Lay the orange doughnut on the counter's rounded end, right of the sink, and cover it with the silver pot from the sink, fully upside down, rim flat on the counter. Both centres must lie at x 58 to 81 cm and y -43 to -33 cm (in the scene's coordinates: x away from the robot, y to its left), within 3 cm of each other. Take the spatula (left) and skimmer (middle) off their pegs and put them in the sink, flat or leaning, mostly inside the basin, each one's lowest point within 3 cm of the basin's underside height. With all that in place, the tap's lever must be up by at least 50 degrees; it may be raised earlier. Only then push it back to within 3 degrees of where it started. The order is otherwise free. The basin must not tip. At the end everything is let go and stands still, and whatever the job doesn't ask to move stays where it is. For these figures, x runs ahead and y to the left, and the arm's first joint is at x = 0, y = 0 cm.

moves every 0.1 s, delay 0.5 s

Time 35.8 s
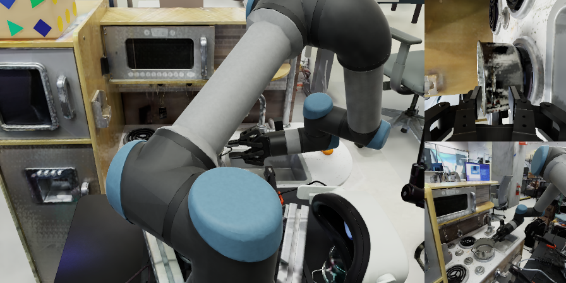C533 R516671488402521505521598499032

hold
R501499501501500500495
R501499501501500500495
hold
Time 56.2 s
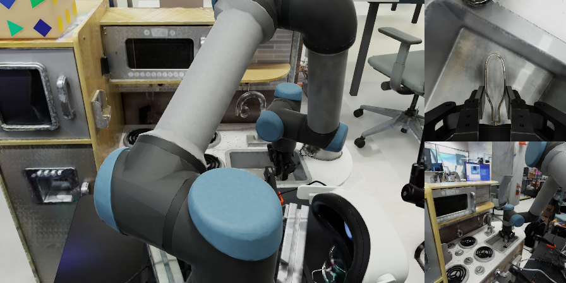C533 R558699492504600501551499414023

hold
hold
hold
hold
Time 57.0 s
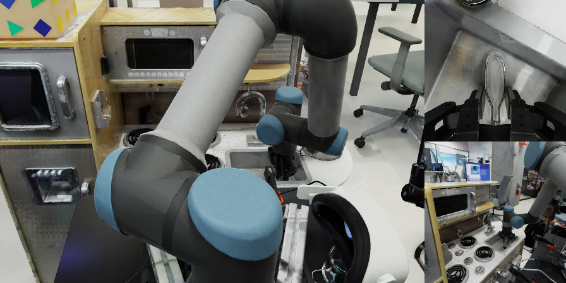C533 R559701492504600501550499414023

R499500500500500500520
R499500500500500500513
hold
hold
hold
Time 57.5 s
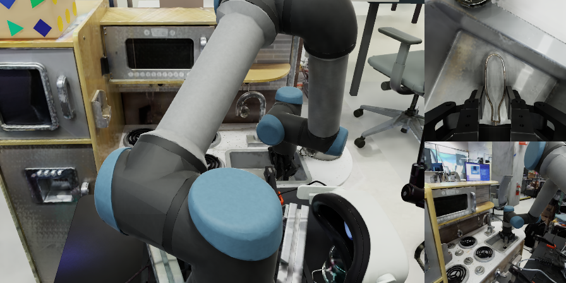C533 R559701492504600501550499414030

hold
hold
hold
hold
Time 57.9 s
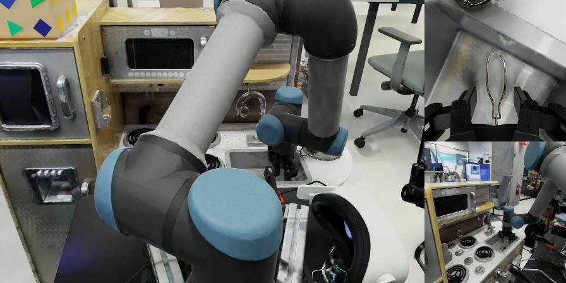C533 R559701492504600501550499413043

R498487500
R497474500
R491454500501498499500
R485439500501496499500
R468432501503490497500
R452431501504484496500
R433433501506478494500
R420436502507473493500
R410440505510470491500
R405443508513468489500
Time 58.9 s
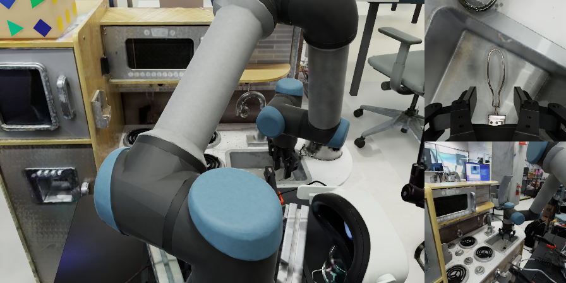C533 R557690492504600502551500414043

R401449514520467487500
R399453520525466485500
R397458526531466483500
R395460530535465482500
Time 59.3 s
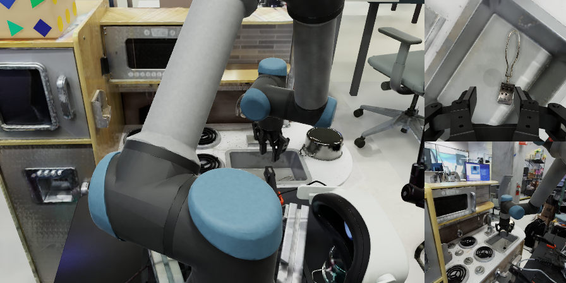C533 R544677492507599507564500423043

R401463535538468482500
R407467538541470482500
R421471546545475483500
R434474553549480484500
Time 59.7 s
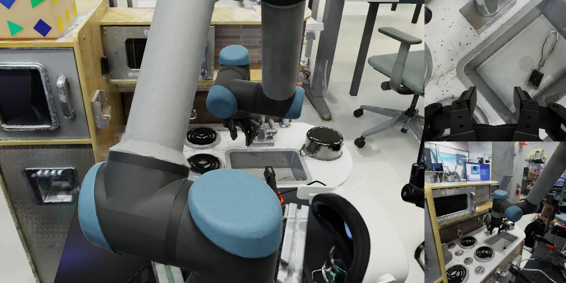C533 R519664496514595527584503446043

R448477560553484486500
R458479566556488487500
R469484562550491490500
R477489557542493492500
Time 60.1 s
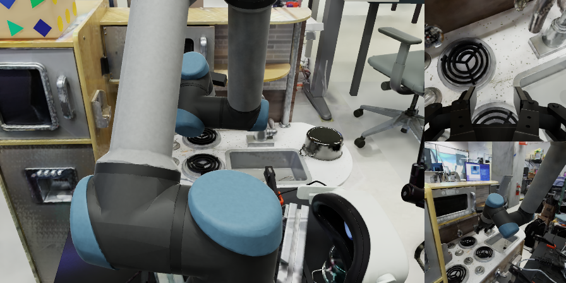C533 R497655506517578560596502471043

R485496550529495495500
R490501547519497497500
R494504543511498498500
R496505540506498499500
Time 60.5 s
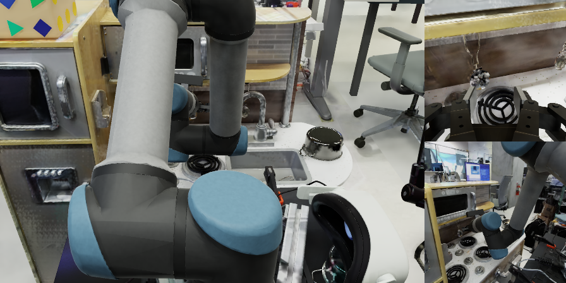C533 R487650520515548586598501483043

R497505529503499499500
R497504519
R498503511
R498502506
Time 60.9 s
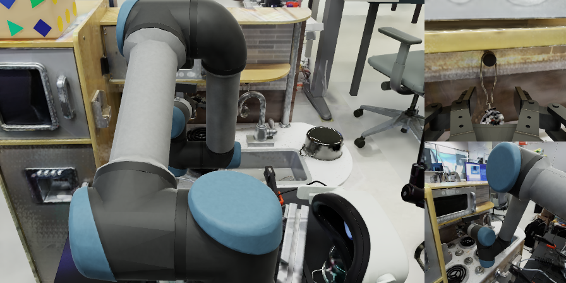C533 R484648533513521597599500487043

R498502503
R498501502
hold
hold
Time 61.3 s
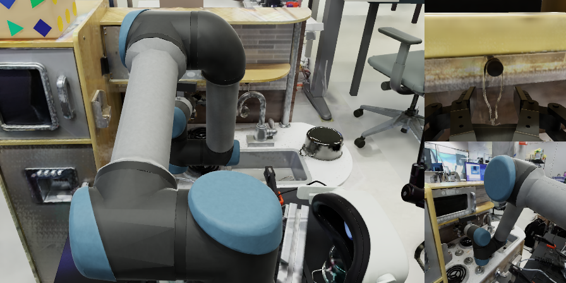C533 R484649541512517598599499487043

R498500499
R498500499
R498500499
hold
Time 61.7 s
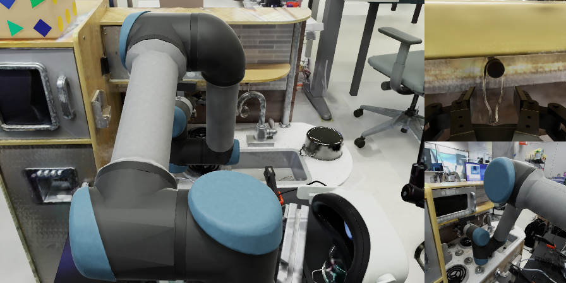C533 R484650542513517598599499487043

hold
hold
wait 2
R501500499500500500460
R501500500500500500460
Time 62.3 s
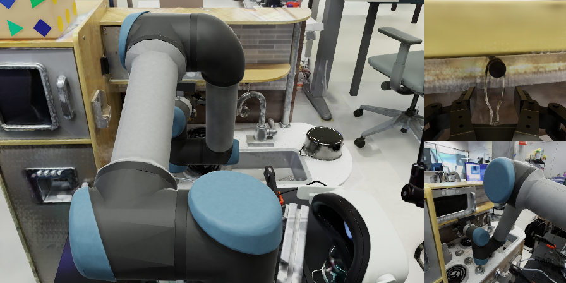C533 R483650542512517598599499488043

R501500500500500500460
R501499500500500500460
R501499500500500500472
R501499500500500500479
R501499500500500500479
R501499501500500500479
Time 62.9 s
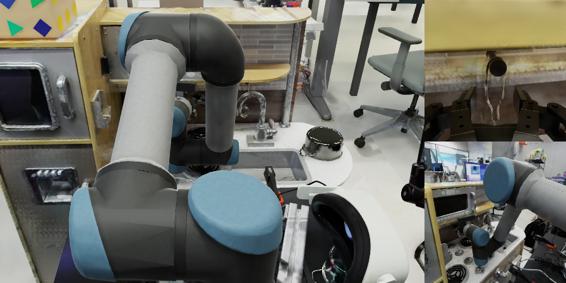C533 R483650542512517598599499488035

hold
hold
hold
hold
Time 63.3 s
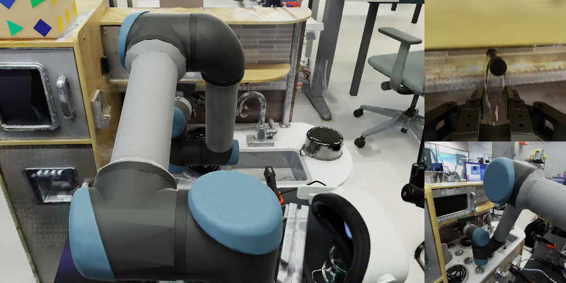C533 R483650542512517598599499488021

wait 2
R501494501
R502489501
R502486501
R502483501
R503486501
R503489501
R503492501
R503495501
R503496501
R503497501
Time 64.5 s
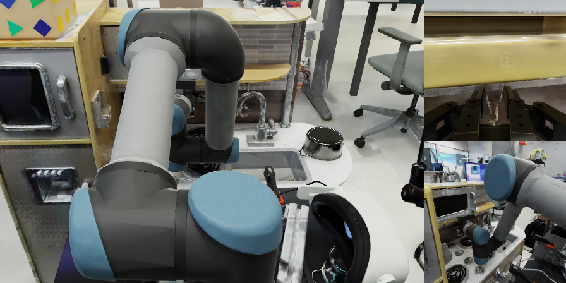C533 R483648541512518598599499488021

R503498501
R503499501
R503500500
R503500500
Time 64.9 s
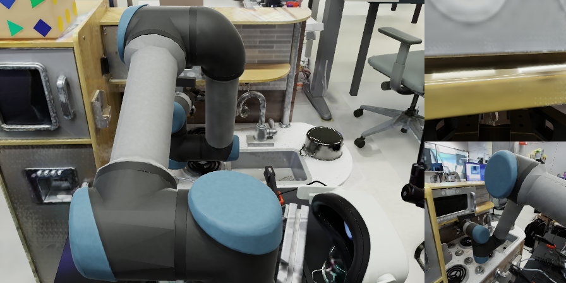C533 R483646541512518598599499488021

R502500500
hold
hold
hold
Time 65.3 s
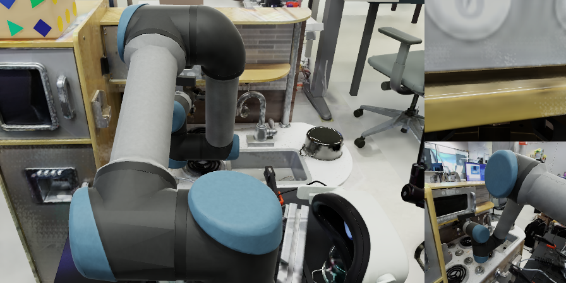C533 R483645542512517598599499488021

hold
hold
R500500494
R500500488
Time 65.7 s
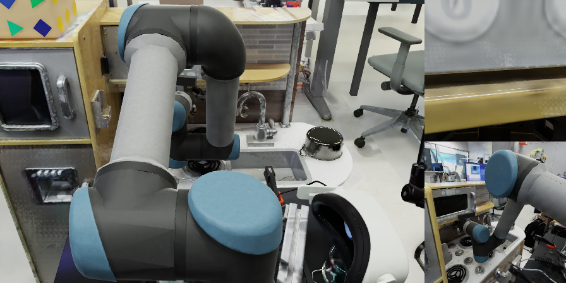C533 R484645542512517598599499488021

R501500483
R501500479499500501490
R502503467494502501490
R503505457490504502490
R510510442478506504490
R515514431468509507490
R521518424457510510490
R527521419449512512490
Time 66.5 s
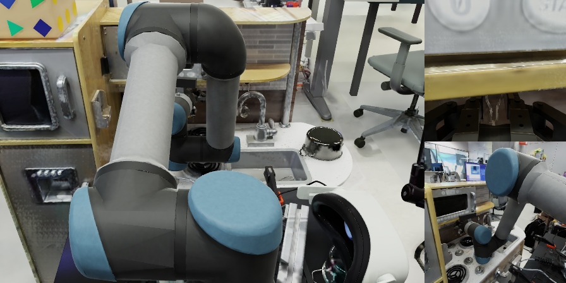C533 R484646538512518598599499488021

R538524422446514514490
R546527424445515516490
R558530433447519518490
R569533441449522520490
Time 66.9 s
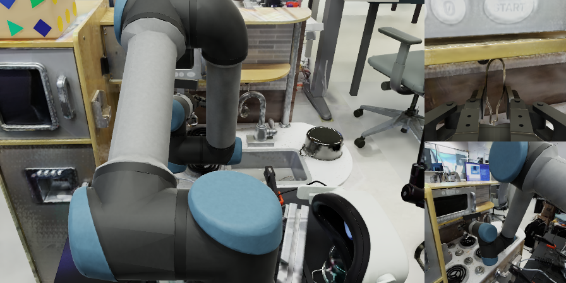C533 R487648524517537591598500482021

R579536452452525522490
R586539460454527523490
R588544472459527522490
R588548482463527522490
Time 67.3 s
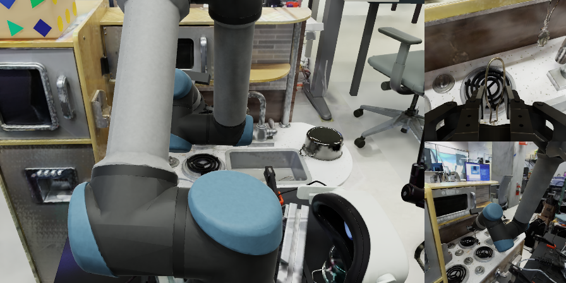C533 R496654506519575563595502470021

R582555494470524519490
R576563502475521518490
R560565506482516514490
R546564507487512510490
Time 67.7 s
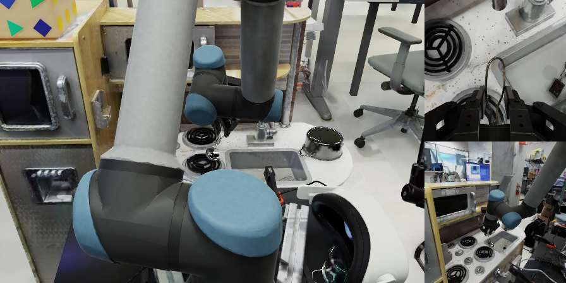C533 R516663495512596525587502450021

R531563506492508507490
R520562505495505504490
R512557504497503503490
R507553503498502502490
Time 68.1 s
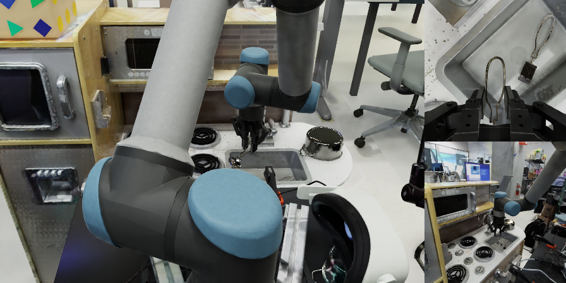C533 R533674493500600502576501435021

R503539502
R501527501
R500517501
R500510500
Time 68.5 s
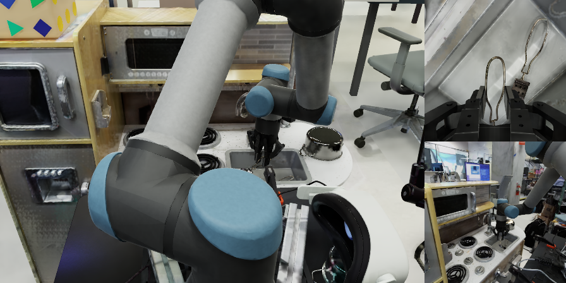C533 R543690495493600493571500429021

R500506500
R500503500
hold
hold
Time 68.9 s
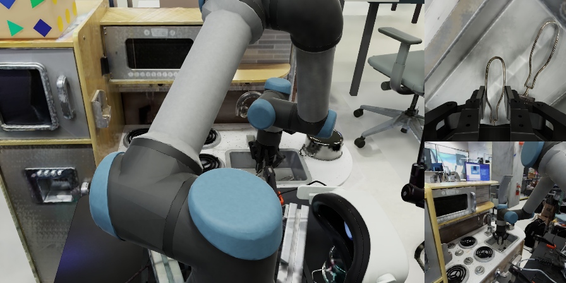C533 R543699496492599493570500429021

R500497500
R500497500
R500497500
R500497500
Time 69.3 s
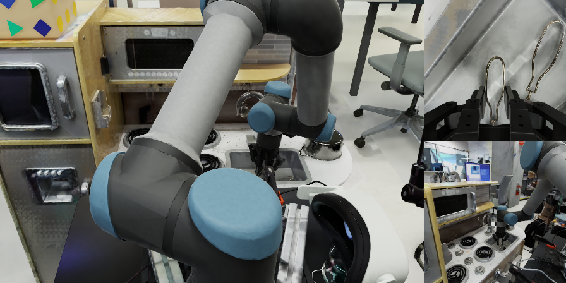C533 R543701496492599492570500428021

R500497500
R500498500
hold
hold
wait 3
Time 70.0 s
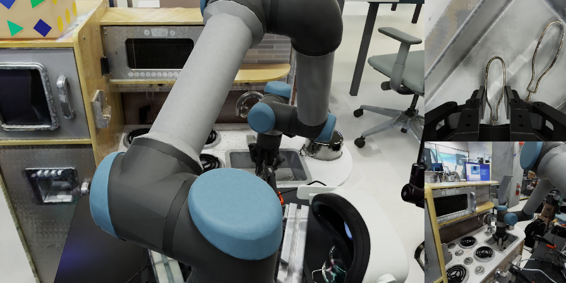C533 R543700496492599493570500428021

R500500500500500500514
R500500500500500500509
R500500500500500500509
R500500500500500500509
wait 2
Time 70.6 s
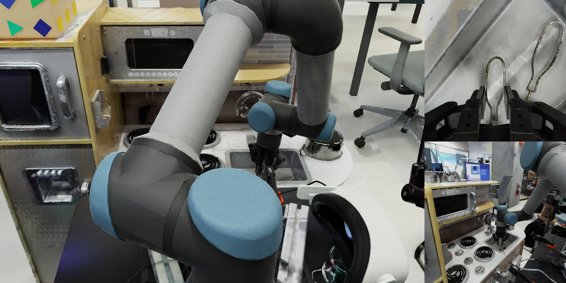C533 R543700496492599493570500428021

hold
hold
hold
hold
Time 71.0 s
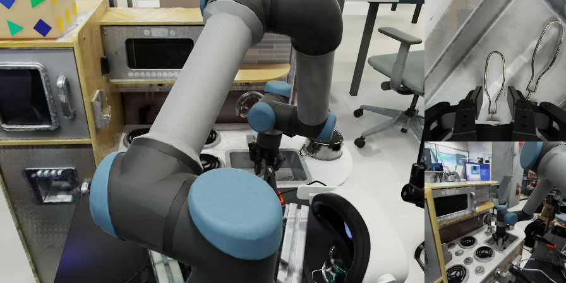C533 R543700496492599493570500428030

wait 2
R500487500
R500474499
R501456499500502500500
R502442499500505501500
R508442503501517505500
R513447507501529509500
R521456513502545514500
R526462518502558518500
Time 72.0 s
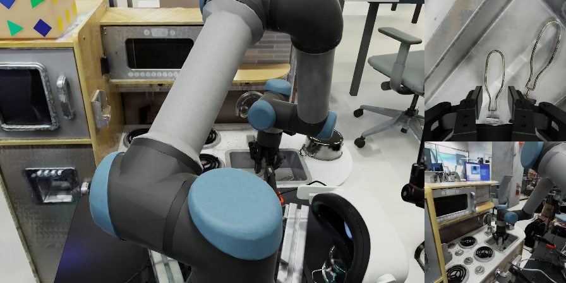C533 R543696496492599493570500428030

R531466523502567521500
R534468526503572522500
R535470529501573524500
R535471531500573525500
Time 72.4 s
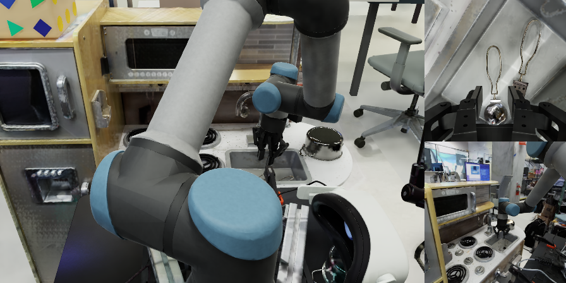C533 R545683496486599495557504418030

R531475537495571528500
R526479542490568531500
R519486551483564536500
R513492557478560541500
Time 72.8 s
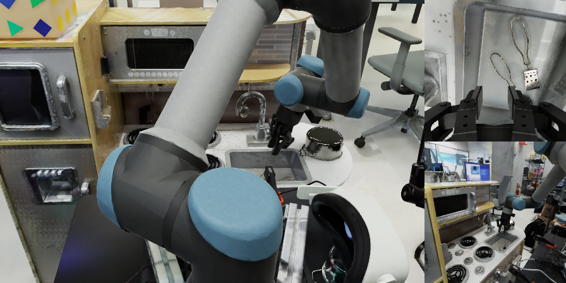C533 R552676501471595509503511401030

R507498562475555545500
R503501564474552547500
R494508561476542542500
R486513558479533536500
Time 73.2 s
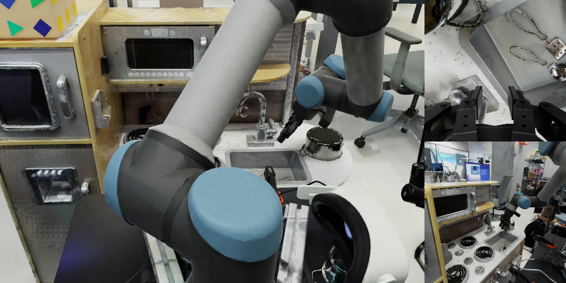C533 R559670509461589525452503413030

R481519547485522527500
R476522538489514519500
R472523529494507511500
R470524522496503506500
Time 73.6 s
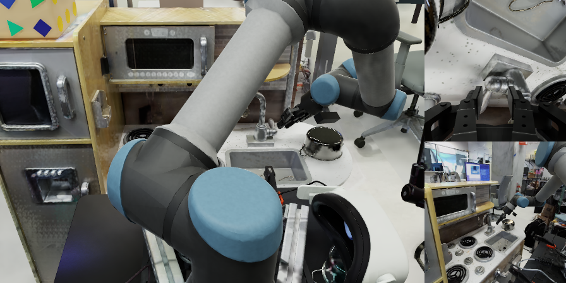C533 R561668523445577532422466447030

R474519515498501503500
R479514510
R484510506
R487507504
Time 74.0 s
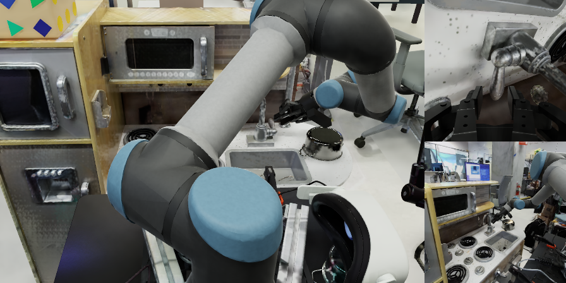C533 R559672536434566537425440472030

R489506503
R490504502
R493503502
R496501501
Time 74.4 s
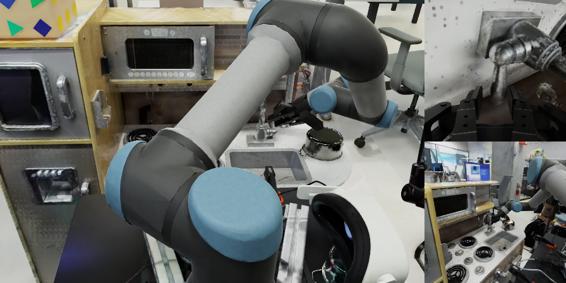C533 R555675539433565537426438475030

hold
hold
R502499499
R502499499
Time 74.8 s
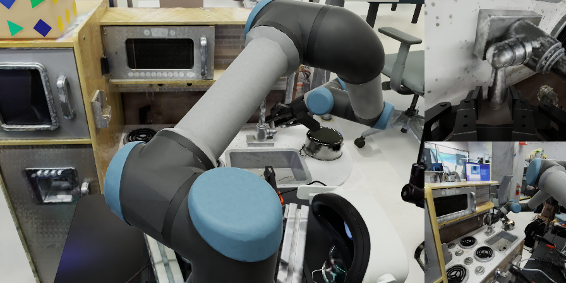C533 R553676540433565536426438474030

R502499499
R502499499
R502499499
R502499499
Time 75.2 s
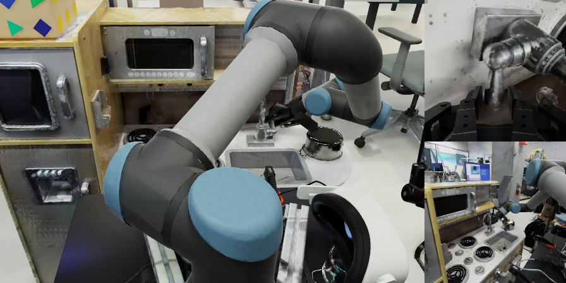C533 R552676540433565536426438474030

R502499499
R502499500
R502499500
R502499500
R502499500
R502499500
R502499500
R502499500
R502499500
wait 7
R500496499504496499500
R500492497507493497500
R500488495511489495500
R500486494513487493500
R501485492515486492500
R501484491516485492500
R501485489516485492500
R501486488516485492500
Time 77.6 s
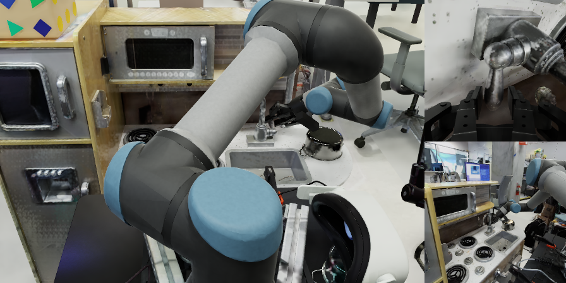C533 R552676540432564536426439471030

R501487486516485492500
R501488486516485492500
R501490485516485492500
R501492485516484491500
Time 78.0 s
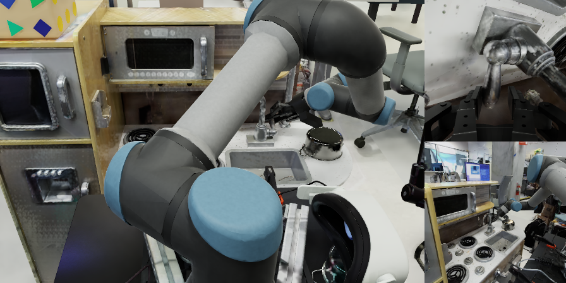C533 R552671538432564536427449454030

R500494485515485492500
R500495486515486492500
R500497489511490495500
R500498493507493496500
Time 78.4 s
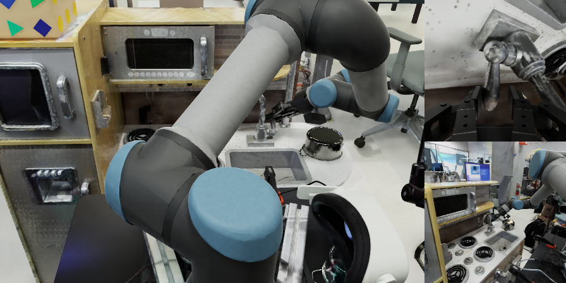C533 R553668534432564536431462439030

R499499496504496498500
R499500498502498499500
hold
hold
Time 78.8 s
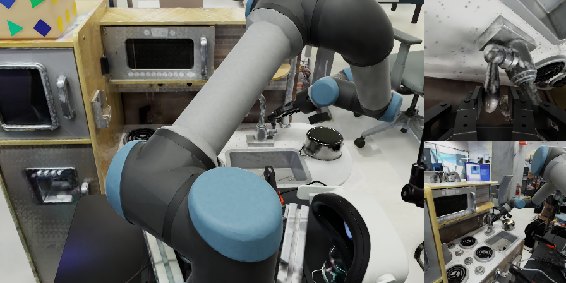C533 R553666531432564536437475427030

hold
hold
hold
hold
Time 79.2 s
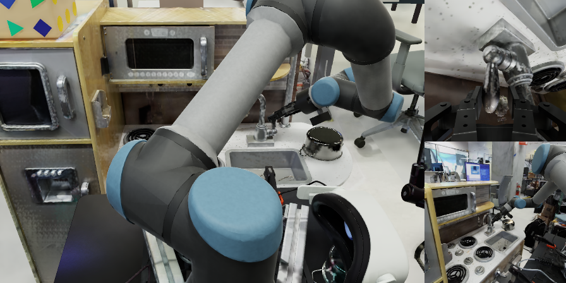C533 R553666530432564536439478424030

R500501504496504502500
R499502508492507504500
R499504512488511506500
R498507514485514508500
R495511516483515509500
R493513517483516509500
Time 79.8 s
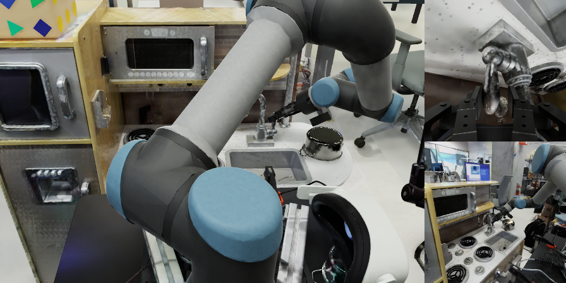C533 R553666530432564536439478424030

R491516517482516510500
R491518516482516510500
R491520515482516510500
R491521514482516510500
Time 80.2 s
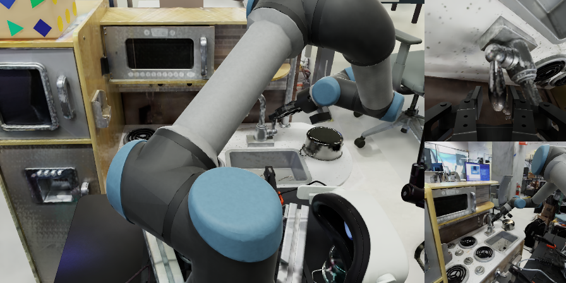C533 R555666532433564537433468433030

R490522512482515509500
R490523511482515509500
R490521508484513508500
R490519506487510507500
